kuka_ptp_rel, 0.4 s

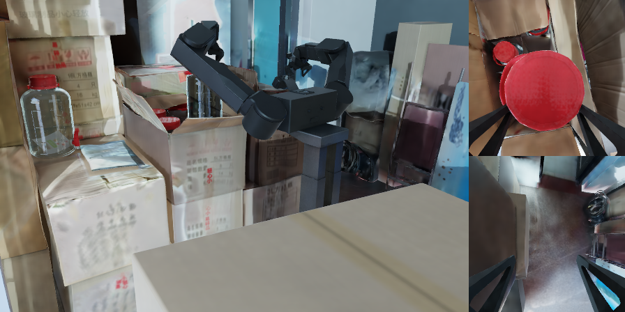R joints 53 130 -35 -46 -113 7 63, 546 -607 969, 39 -22 -89, -16 -97 17, 100. L joints 126 -18 -99 75 114 34 -82, 524 41 1100, 35 -15 -92, -40 -92 -1, 97. Camera -959 1178 1343, 70 -62 -34, -66 -75 0

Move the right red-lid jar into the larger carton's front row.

R: GRIP(99.4)
L: PTP_REL {A1 4.47, A2 -4.61, A3 -0.60, A4 12.54, A5 5.10, A6 7.10, A7 2.92}
L: GRIP(57.6)
